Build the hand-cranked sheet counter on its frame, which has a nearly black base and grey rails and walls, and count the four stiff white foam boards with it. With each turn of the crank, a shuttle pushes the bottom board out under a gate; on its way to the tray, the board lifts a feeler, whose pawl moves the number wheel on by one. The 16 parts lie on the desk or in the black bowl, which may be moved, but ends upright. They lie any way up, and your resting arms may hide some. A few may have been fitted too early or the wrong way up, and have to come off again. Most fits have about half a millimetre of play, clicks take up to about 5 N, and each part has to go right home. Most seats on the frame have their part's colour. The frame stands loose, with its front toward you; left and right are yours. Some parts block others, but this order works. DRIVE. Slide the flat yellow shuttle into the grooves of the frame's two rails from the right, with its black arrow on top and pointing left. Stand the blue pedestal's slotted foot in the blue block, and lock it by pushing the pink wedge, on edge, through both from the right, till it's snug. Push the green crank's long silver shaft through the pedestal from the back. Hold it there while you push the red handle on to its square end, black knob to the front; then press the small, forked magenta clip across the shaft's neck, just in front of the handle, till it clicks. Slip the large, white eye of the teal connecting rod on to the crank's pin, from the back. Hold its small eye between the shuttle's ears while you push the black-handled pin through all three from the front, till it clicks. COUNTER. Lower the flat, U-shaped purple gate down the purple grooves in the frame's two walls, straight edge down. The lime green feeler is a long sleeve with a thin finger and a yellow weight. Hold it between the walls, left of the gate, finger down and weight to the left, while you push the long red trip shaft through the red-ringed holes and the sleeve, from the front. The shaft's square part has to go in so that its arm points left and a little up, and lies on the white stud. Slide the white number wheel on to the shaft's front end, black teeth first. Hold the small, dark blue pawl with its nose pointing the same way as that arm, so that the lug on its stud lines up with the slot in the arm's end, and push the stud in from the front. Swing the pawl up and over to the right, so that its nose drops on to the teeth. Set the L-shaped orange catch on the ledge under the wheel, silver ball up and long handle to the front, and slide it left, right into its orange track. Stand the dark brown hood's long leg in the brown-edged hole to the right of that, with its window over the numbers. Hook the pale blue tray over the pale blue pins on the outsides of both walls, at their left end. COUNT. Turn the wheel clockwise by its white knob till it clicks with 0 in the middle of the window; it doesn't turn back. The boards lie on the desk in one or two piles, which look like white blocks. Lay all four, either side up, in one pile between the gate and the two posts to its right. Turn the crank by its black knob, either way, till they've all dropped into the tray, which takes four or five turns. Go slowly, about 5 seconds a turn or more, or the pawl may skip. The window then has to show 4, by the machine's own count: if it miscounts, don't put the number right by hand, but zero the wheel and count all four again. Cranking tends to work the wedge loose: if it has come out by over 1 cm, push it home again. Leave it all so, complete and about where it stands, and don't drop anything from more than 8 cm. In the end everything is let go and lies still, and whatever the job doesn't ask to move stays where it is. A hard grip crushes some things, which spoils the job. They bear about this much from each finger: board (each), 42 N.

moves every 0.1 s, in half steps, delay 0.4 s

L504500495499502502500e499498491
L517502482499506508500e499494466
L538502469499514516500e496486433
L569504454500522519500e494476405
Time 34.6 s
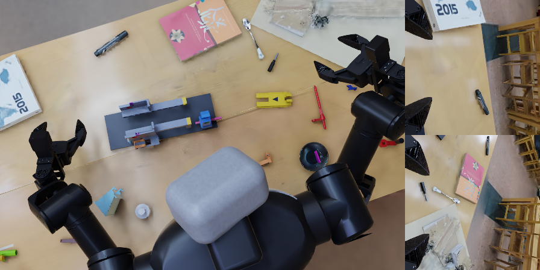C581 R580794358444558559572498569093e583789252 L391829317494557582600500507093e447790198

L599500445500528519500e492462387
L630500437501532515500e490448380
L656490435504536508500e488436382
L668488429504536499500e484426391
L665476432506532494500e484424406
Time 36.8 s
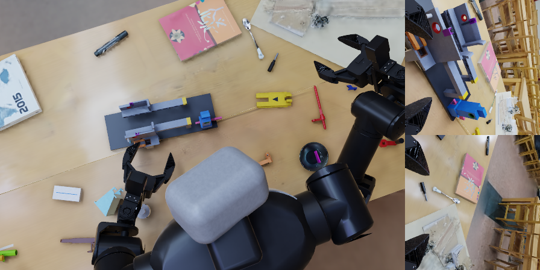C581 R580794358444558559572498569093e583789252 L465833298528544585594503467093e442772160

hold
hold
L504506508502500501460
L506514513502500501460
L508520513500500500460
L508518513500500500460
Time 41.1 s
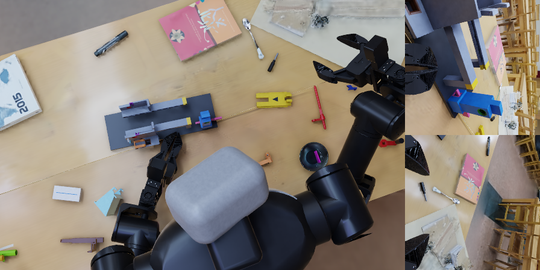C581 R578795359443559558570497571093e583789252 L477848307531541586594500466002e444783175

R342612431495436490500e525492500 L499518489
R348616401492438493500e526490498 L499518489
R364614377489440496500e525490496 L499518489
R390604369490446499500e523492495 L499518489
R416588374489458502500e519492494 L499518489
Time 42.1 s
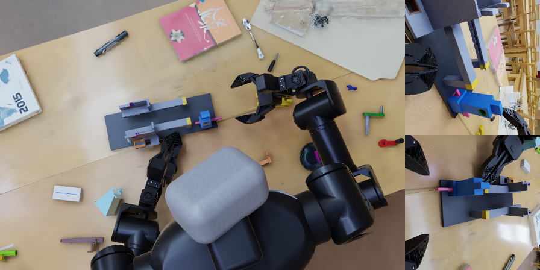C581 R517836328426566492487498599093e593785252 L477848307531541586594500466002e444783175

L499518489
L499518489
L499518489
L499518489
L499518489
L499518489
L499518489
L499518489
L499518489
L499518489
L499518489
R496504499500500500460 L499518489
R492508497500500500460 L499518489
R490510499500500500460 L499518489
R488508498500500500460 L499518489
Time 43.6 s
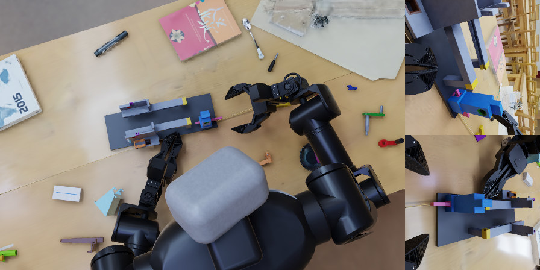C581 R514841320427566484479501598093e594785252 L477848307531541586594500466002e444783175

R490506499502502501466 L499518489
R490506499502502501476 L499518489
R493506496500500500487 L498518489
R492506497500500500495 L499518489
R492506499 L499518491
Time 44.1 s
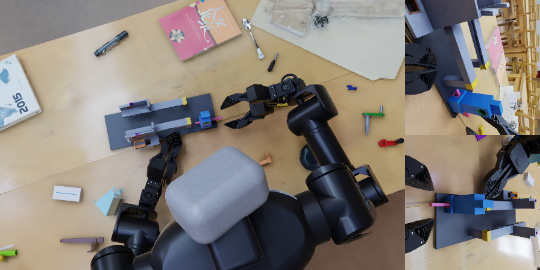C581 R512843319427566484479500598041e594785252 L477848307531541586594500466002e444783175

R490506499 L499518489
R490506499 L499518489
R492504499 L498518489
R492504499 L498518489
R492506499 L499518489
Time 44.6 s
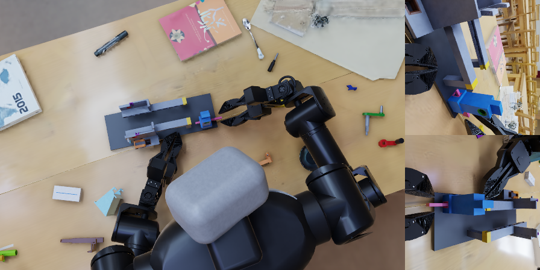C581 R510845318427566484479500598023e593785252 L477848307531541586594500466002e444783175

R492506499 L499518489
R494504500 L499518489
R496502501500500500478 L498518489
R497500501500500500478e506498506 L498518489
R497500501500500500485 L499518489
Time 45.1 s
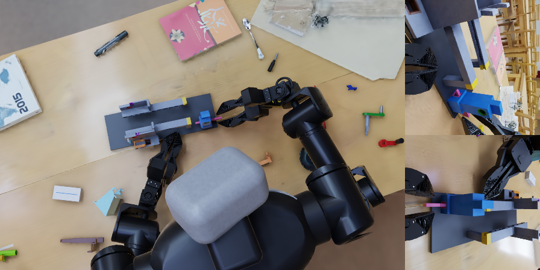C581 R509846318427566484479500598023e592786252 L477848307531541586594500466002e444783175

L499518489
L499518489
L498518489
L498518489
L499518489
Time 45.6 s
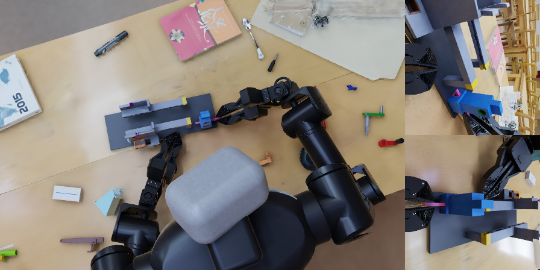C581 R508846318427566484479500598006e592785252 L477848307531541586594500466002e444783175

L499518489
L499518489
L498518489
L498518489
L499518489
L499518489
L499518489
L498518489
L498518489
L499518489
L499518489
R504500501 L499518489
R508500503 L498518489
R510500501 L498518489
R510500501 L499518489
R510500501 L499518489
R510500501 L499518489
R510500501 L498518489
R508498501 L498518489
R506498500 L499518489
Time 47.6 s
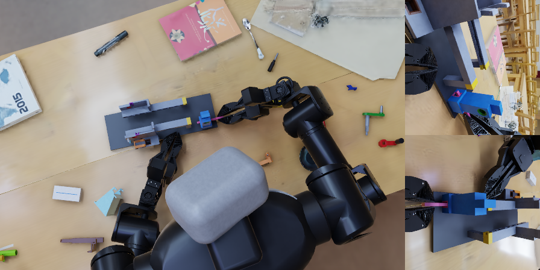C581 R509846318427566484479500598006e593785253 L477848307531541586594500466002e444783175

L499518489
L499518489
L498518489
L498518489
L499518489
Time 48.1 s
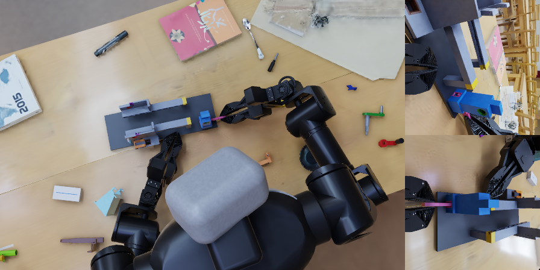C581 R511846319427566484479500598006e594785253 L477848307531541586594500466002e444783175

L499518489
L499518489
L498518489
L498518489
L499518489
L499518489
L499518489
R508500503 L498518489
R514500503 L498518489
R516500503 L499518489
R516500503 L499518489
R516500503 L499518489
R514500503 L498518489
R511500504 L498518489
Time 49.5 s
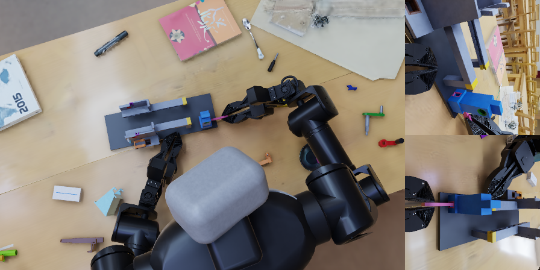C581 R513846319427566484479500598006e595784253 L477848307531541586594500466002e444783175

R511502504 L499518489
R509500503 L499518489
R509500503 L499518489
R510500501 L498518489
R510500501 L498518489
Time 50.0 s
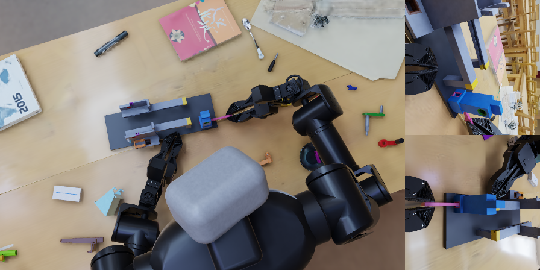C581 R516846320427566484479500598006e596784253 L477848307531541586594500466002e444783175

R508502503 L499518489
R508502503 L499518489
R509500503 L499518489
R509500503 L498518489
R510502501 L498518489
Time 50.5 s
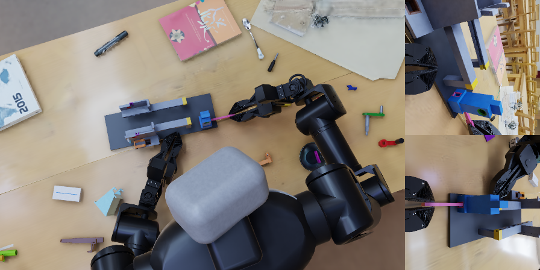C581 R519846320427566484479500598006e597783253 L477848307531541586594500466002e444783175

R510502501 L499518489
R510502501 L499518489
R506500502 L499518489
L498518489
L498518489
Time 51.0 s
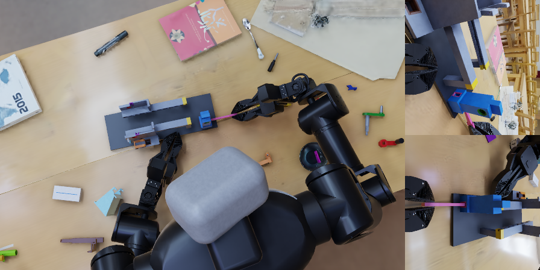C581 R521846321427566484479500598006e598783253 L477848307531541586594500466002e444783175

L499518489
L499518489
L499518489
L498518489
L498518489
L499518489
L499518489
L499518489
L498518489
L498518489
R539498478503492491495e524488485 L499518489
R612490439510476472495e565462459 L499518489
R626484429510472465495e573452453 L499518489
R564490461504486482495e539472473 L498518489
R512498489 L498518489
L499518489
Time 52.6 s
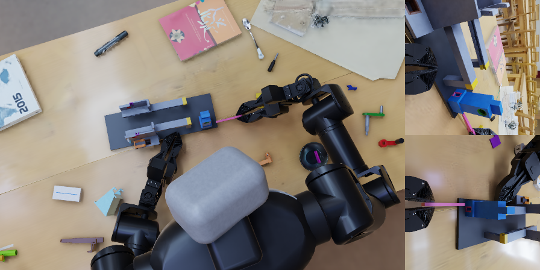C581 R528846317432571482474500596006e601781252 L477848307531541586594500466002e444783175

L499518489
L499518489
L498518489
L498518489
L499518489
L499518489
L499518489
L498518489
L498518489
L499518489
L499518489
R500504500 L499518489
R500508500 L498518489
R498508499 L498518489
R498508499 L499518489
R499506502 L499518489
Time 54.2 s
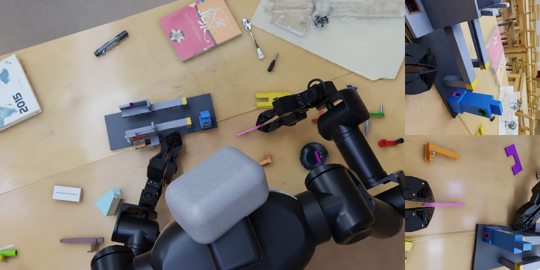C581 R540844311442578478465500594006e609776247 L477848307531541586594500466002e444783175

R499508502e509494505 L499518489
R497508501e509494505 L498518489
R500508500 L498518489
R500508500 L499518489
R501508503 L499518489
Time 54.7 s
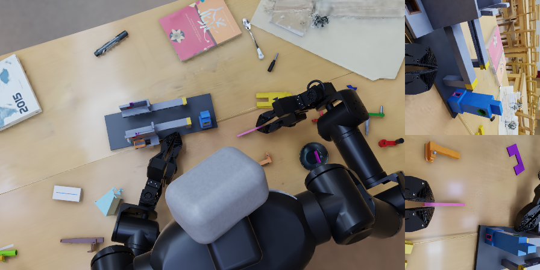C581 R540846310442578478465500594006e609776247 L477848307531541586594500466002e444783175

R499506502 L499518489
R499504502 L498518489
R499504502 L498518489
R499504502 L499518489
L499518489
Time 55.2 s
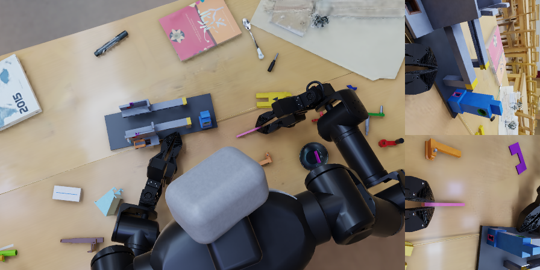C581 R540848310442578478465501594006e610776248 L477848307531541586594500466002e444783175

L499518489
L498518489
L498518489
L499518489
L499518489
